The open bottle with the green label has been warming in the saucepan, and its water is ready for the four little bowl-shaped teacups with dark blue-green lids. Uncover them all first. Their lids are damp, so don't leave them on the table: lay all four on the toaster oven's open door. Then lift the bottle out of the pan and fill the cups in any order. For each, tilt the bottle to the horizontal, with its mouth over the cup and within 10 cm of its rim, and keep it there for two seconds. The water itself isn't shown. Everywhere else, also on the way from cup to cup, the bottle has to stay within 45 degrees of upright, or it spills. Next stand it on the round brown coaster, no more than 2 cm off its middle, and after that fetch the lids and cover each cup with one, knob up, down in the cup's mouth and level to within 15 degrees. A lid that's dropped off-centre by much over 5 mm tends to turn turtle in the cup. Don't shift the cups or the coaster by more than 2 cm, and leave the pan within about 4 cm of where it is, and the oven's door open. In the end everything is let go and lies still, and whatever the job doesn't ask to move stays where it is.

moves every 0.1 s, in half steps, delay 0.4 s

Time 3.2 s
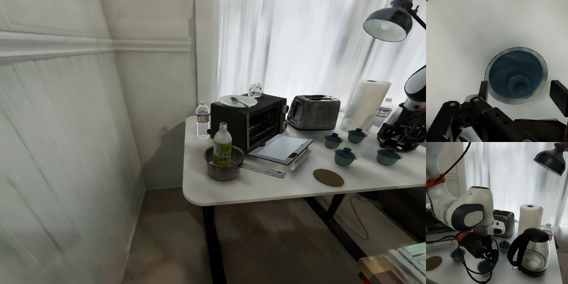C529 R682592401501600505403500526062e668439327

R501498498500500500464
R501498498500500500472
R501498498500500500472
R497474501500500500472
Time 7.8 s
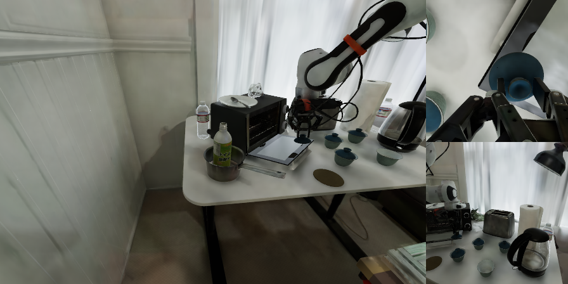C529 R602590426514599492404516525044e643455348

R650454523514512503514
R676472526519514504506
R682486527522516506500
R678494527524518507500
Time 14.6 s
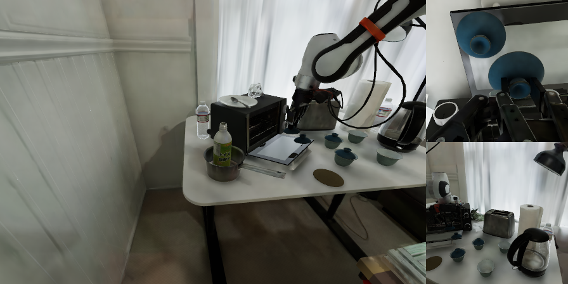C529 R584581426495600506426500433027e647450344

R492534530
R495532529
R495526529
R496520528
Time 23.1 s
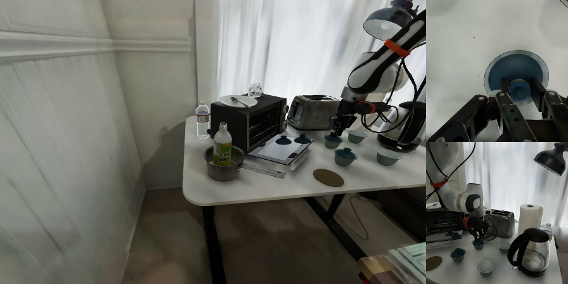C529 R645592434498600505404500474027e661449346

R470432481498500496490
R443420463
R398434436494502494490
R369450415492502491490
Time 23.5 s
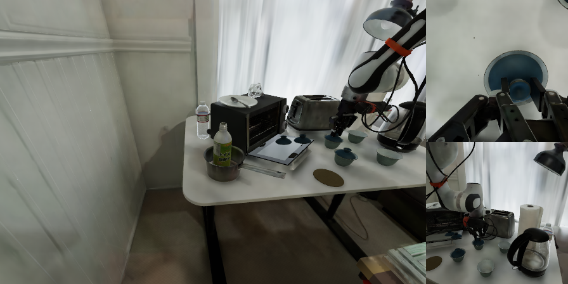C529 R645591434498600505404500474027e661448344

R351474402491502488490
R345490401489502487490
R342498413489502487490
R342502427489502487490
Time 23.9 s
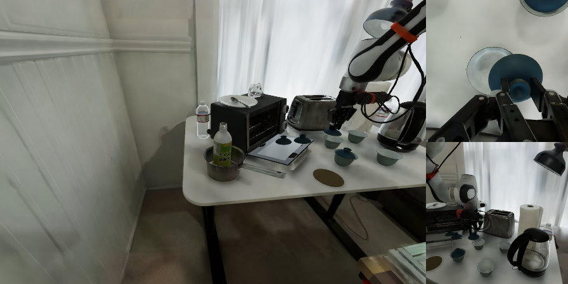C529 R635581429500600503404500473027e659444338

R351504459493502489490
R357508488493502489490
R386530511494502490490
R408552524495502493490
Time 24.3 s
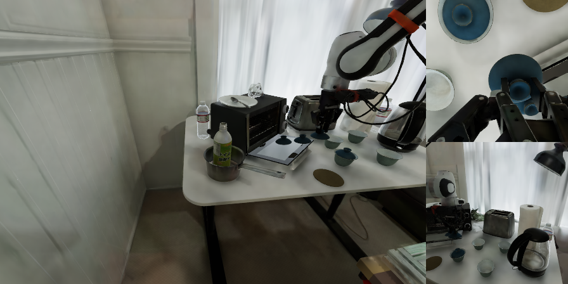C529 R607579410506600496404505473027e652442332

R443568528496502495490
R466572527496504495490
R481562526
R485550526
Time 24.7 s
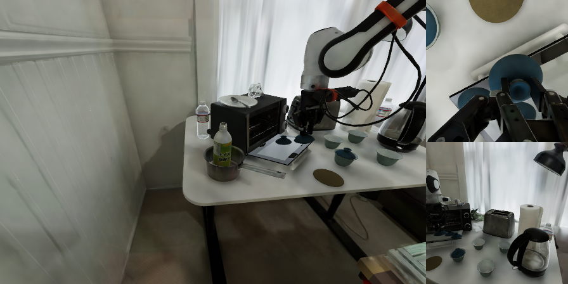C529 R589578405510599494404508472027e646444334

R486540524
R486536524
R488530525
R486524524
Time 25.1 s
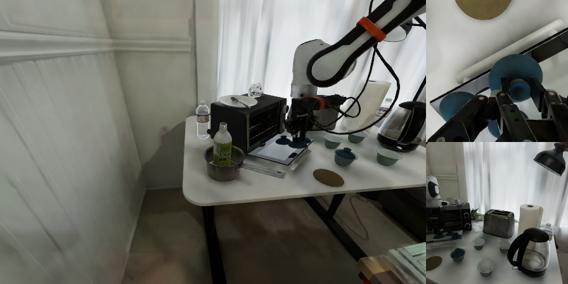C529 R587586405512599491404509473027e642449340

R486520524
R486518524
R486518524
R486518524
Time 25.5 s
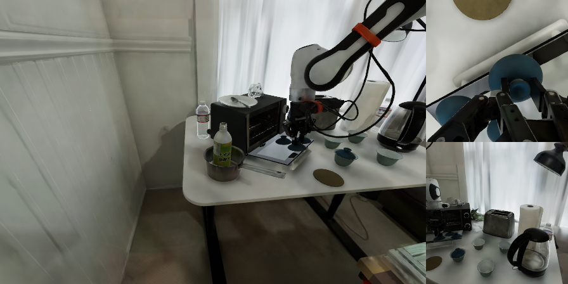C529 R587588405512599490404509473027e641450341

R488518521
R492514514
R495508509
R498502503
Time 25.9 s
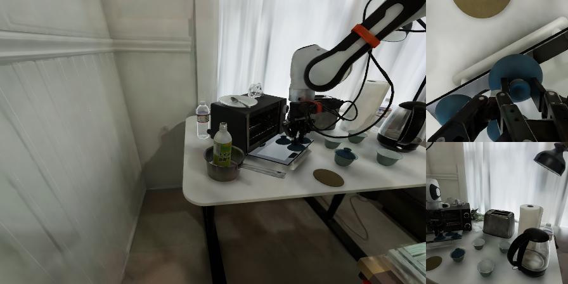C529 R586588407512599491404509473027e641451342

hold
R502498497
R502498497
R502498497
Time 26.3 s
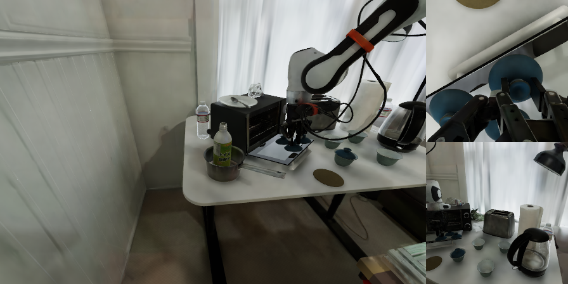C529 R585590409512599492404509474027e640452344

R502498497
R502498497
R502498497
R502498497
R502498497
R502498497
R502498497
R504498498
R504498498
R504498498
R504498498
R504498498500500500540
R504498498500500500540
R507476495500500500540
R509454496502500501540
R533438494502500504540
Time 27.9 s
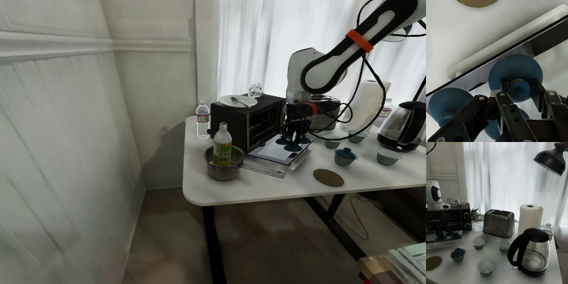C529 R585590409512599492404509474027e640452344

R561430486502500504531
R608438476505498507523
R640450467505498512515
R662468461509498517506
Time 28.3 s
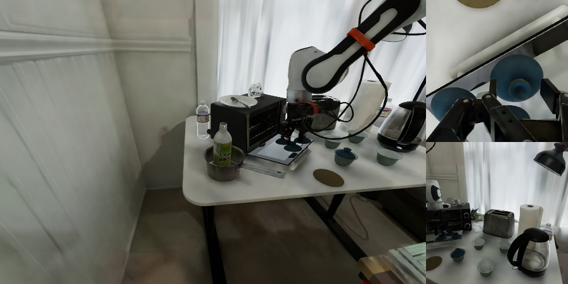C529 R585588409512599493404509474056e641451342

R671482457512498519500
R664496455514498520500
R654504456512498519500
R624516464512496516500
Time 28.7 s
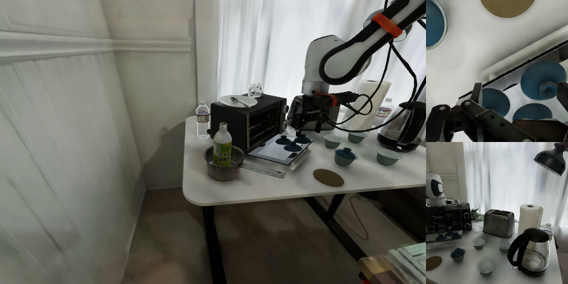C529 R600581408510599496404509474083e648444334

R600528474511496513500
R562540484508496509500
R533548494506498506500
R512546502504498505500
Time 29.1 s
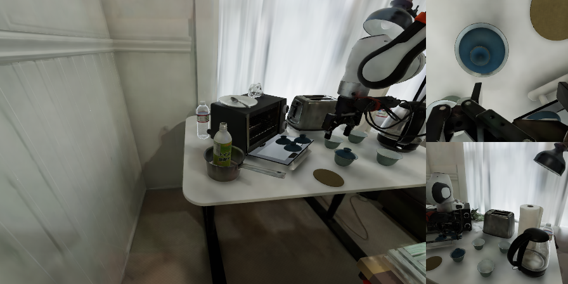C529 R628582402503600502403503475083e657438323

R500544512
R497532517
R499522518
R500514521
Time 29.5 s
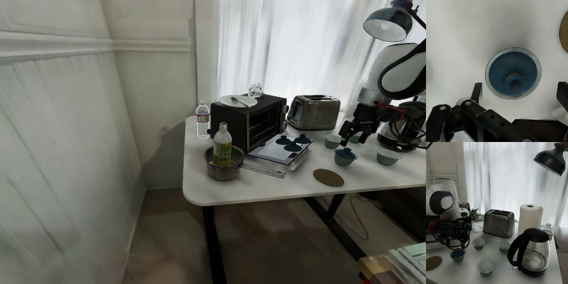C529 R636588398500600504403501475083e659437322

R500508521
R500506521
R500506521
R501506519
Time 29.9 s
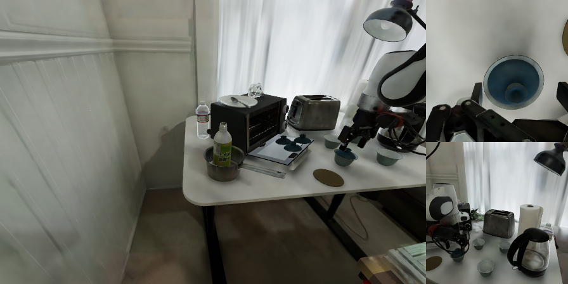C529 R636591397500600504403501475083e659438325

R500506516
R499504511
R497502505
hold
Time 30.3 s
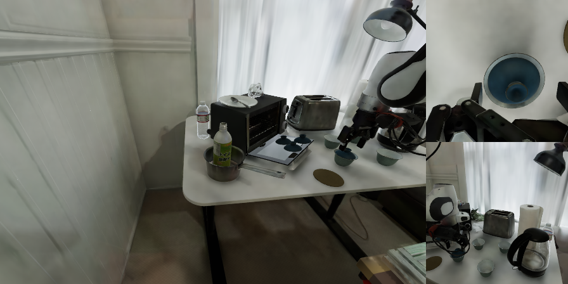C529 R636591398499600505403501475083e659438325

hold
R497498498
R498498496
R498498496
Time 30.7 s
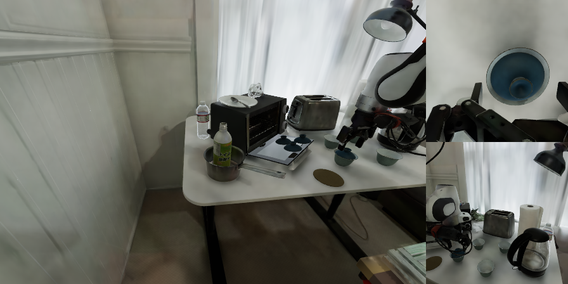C529 R636592400499600505403500474083e659439327

R499498497
hold
hold
hold
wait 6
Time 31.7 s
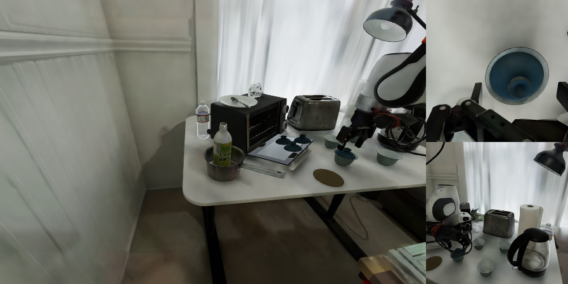C529 R636592400499600505403500474083e658439327

R499498497500500500460
R500500496500500500460
R500500496500500500460
R500500496500500500460
R499500497500500500460
R500498500500500500460
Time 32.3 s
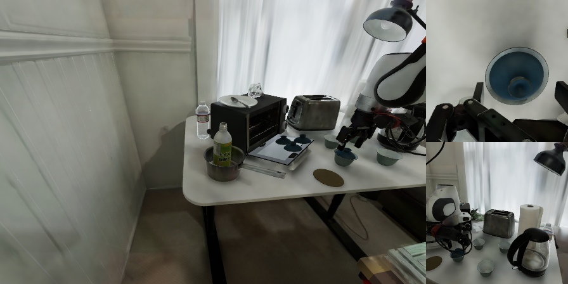C529 R636592400499600505403500474071e658439327

R500498500500500500460
R500498500500500500464
R500500500500500500472
R500500500500498500473
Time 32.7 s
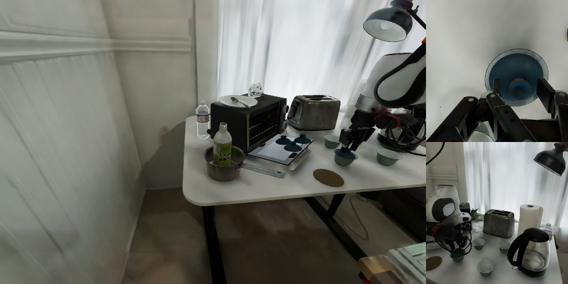C529 R636592399499600505403500474035e658439327

R497476498500498500473
R494454499
R471434495498500499490
R451422489495500497490
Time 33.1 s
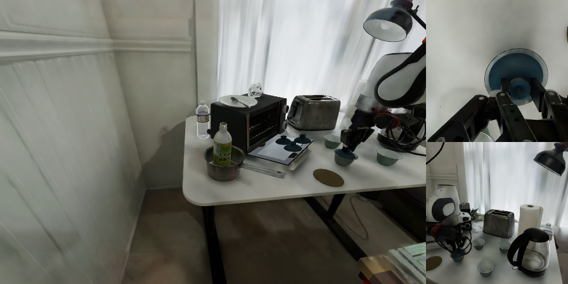C529 R636592399499600505403500474027e659439326

R407430482492500493490
R371442480491502492490
R339464480490504490490
R329484481487504486490
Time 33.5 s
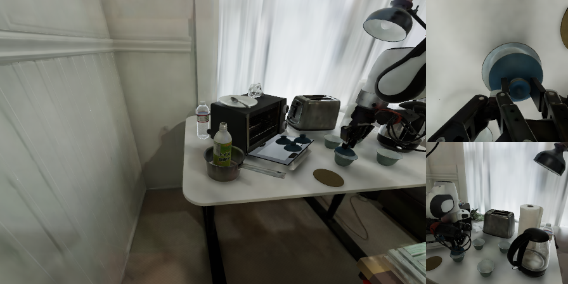C529 R633586399498600506404500473027e658437322

R328498488487504483490
R328510495487504483490
R332522501487504483490
R334530505487506483490
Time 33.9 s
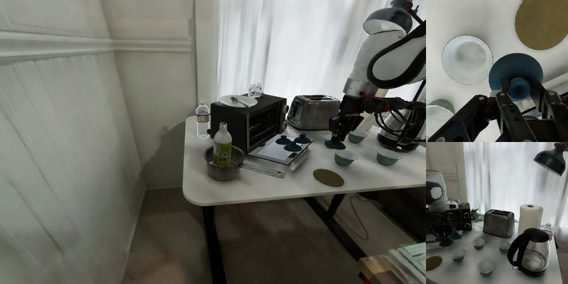C529 R612578395500600503404501472027e655436317

R357540509488506484490
R376546513492506486490
R410558518493504487490
R436564519495504488490
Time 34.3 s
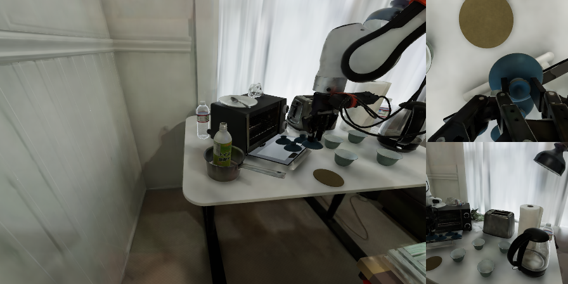C529 R586576390505600497404504471027e649439323

R463564521498504487490
R484560521500504488490
R494550519501504489490
R498542520502504492490
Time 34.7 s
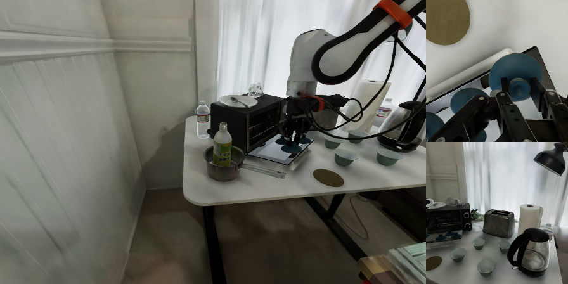C529 R570581389507600493404504472027e641445332

R499530522502504492490
R499524522504504493490
R499518522504504493490
R499518522504504493490
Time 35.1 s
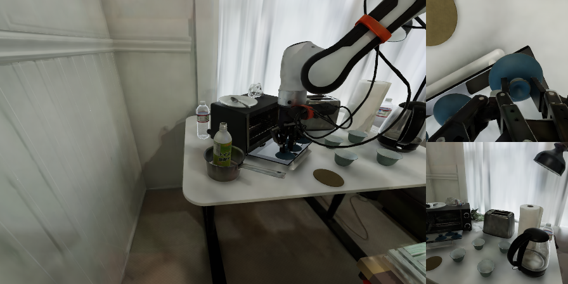C529 R568587388508599491404505472027e638449337

R500516521504504493490
R500518521505502491490
R500516516504502493490
R500512509
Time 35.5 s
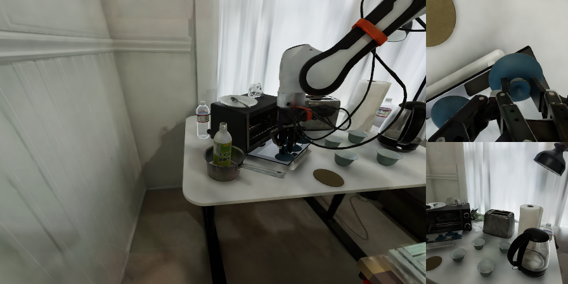C529 R568588389508599490404505472027e637450338

R501506503
hold
R504500498
R504500498
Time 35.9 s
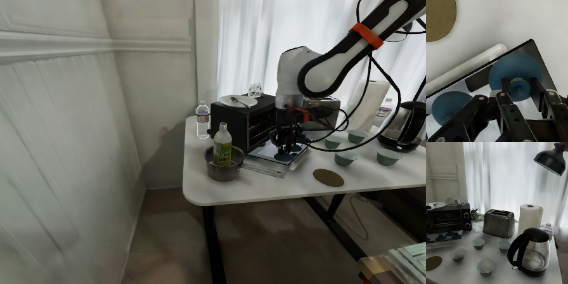C529 R568590391511599492404508473027e636451340

R504500498
R504500498
R504500498
R504500498
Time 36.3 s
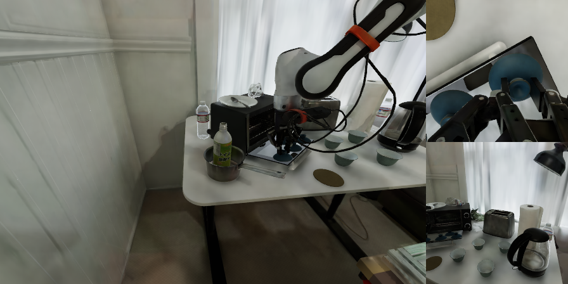C529 R567590391511599492404509473027e635452340

R504500498
R504500498
R504500498
R504500498
R504500498
R504498498500500500540
R504498498500500500540
R504474498500500500540
R498448499503500502540
R487402499516502504540
R477364496527506509532
R455350482540508511523
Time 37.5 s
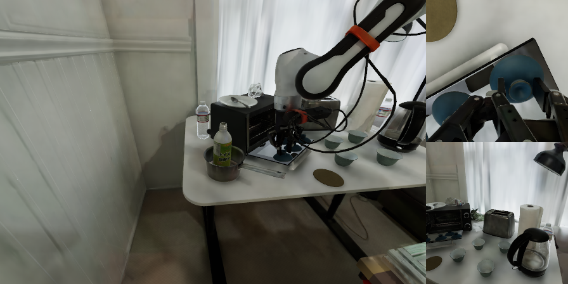C529 R568590391512599492404510473039e635451340

R443352468547510510515
R416384453555510513506
R393414446557512516500
R366454440563512519500
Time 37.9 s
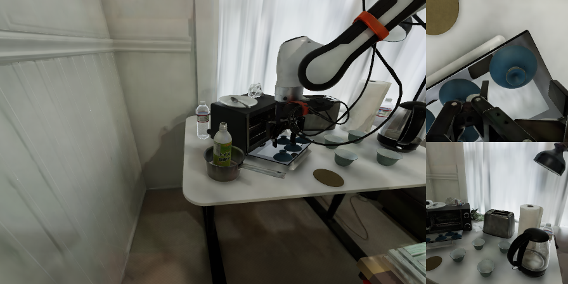C529 R565578393510599501403510476077e638447333

R349480438565512523500
R335496439564512525500
R320506440564514525500
R322514457557514521500
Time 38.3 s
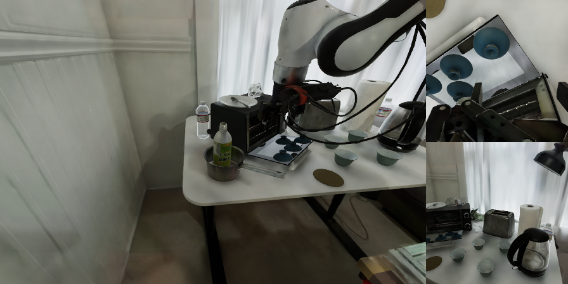C529 R554563388509596526402513484083e639441322

R324522470551514520500
R348536492538510514500
R371546510530508512500
R406552528518506508500
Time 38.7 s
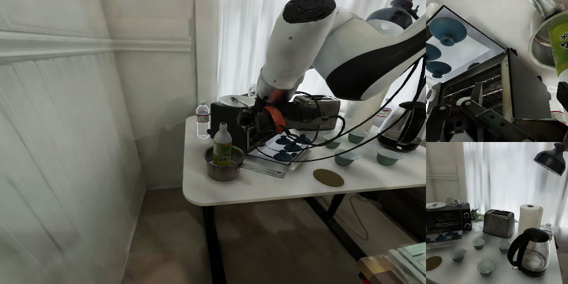C529 R531560376502579562400507494083e629445318

R435552537510504506500
R458538529504502505500
R470520517
R476508502
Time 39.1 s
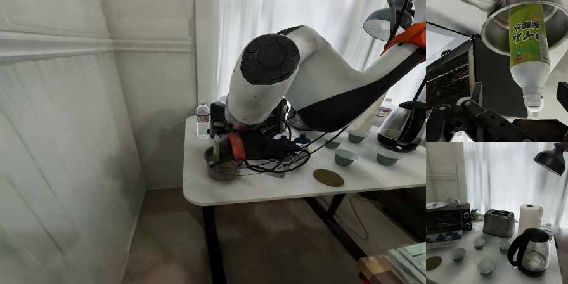C529 R513565375501565576400502499083e614455319

R478502494
R482502492
R484504491
R486506492
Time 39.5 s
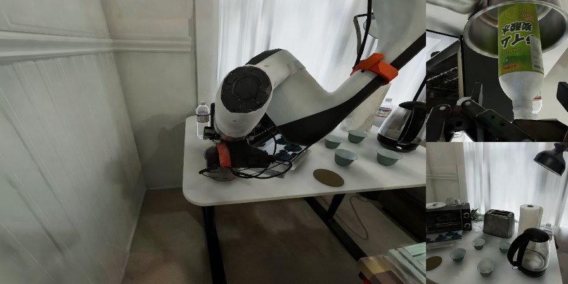C529 R510569380502564577400501501083e609460321

R490506494
R493506496
R497504498
hold
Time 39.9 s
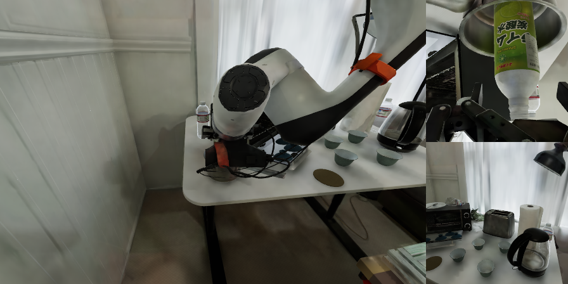C529 R509569379501563577400500501083e609461321

hold
hold
hold
R501514514
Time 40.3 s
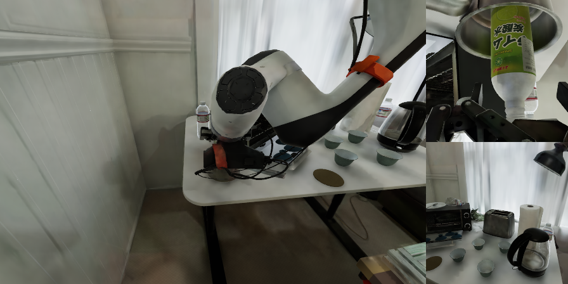C529 R508569379501564577400500500083e608461321

R502530529
R501544547
R501554560
R499554564
R496552560
R493540549
R492530539
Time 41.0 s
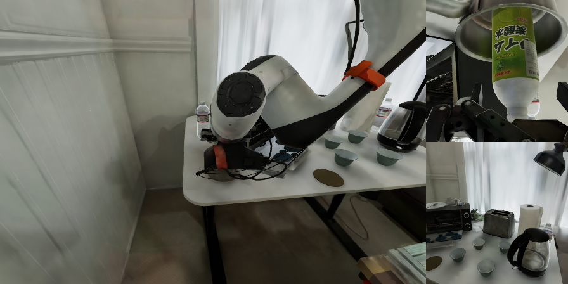C529 R509573383501564577400500501083e607463323

R492518523
R492508514
R493502508
R496500507
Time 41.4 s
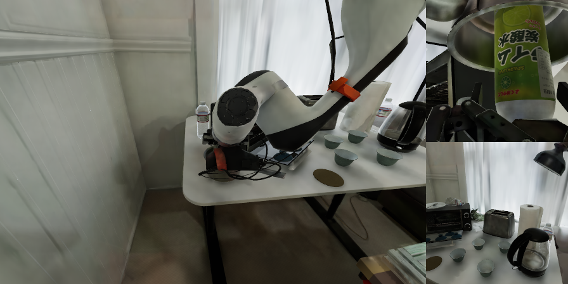C529 R509580390501564577400501501083e605467326

R497500505
R497500505
R500500504
R500500504
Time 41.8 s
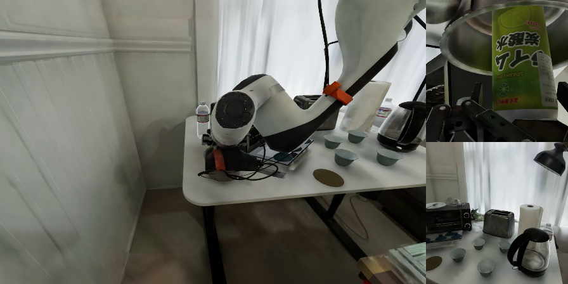C529 R508581392501564577400500501083e604469327

hold
hold
hold
hold
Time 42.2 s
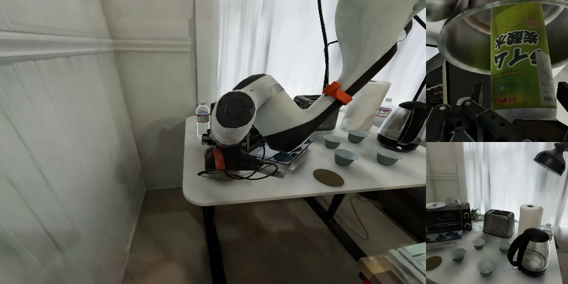C529 R508581392500564577400500500083e604469327

R500500500500500500460
R500500500500500500460
R500500500500500500460
R500500500500500500460
R501502498500500500460
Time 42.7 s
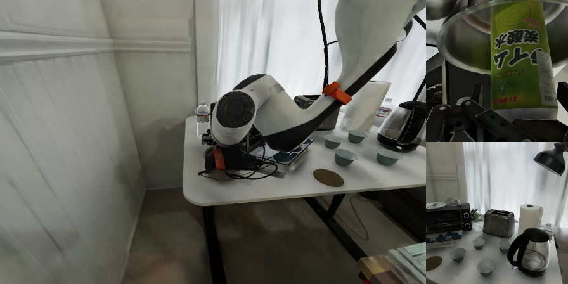C529 R508581392500564577400500500082e604469327

R501502498500500500460
R500474496500500500460
R502448492
R502400492
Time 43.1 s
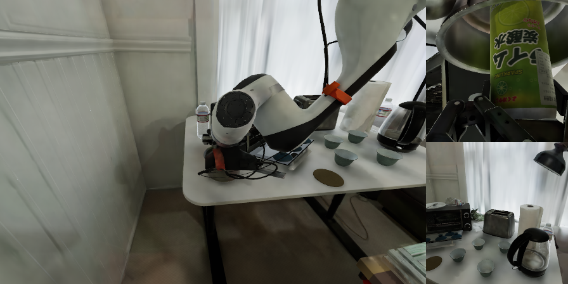C529 R508581393500564577400500500065e604469327

R505356491
R514348487498502496490
R528356486497506494490
R571394485492508493490
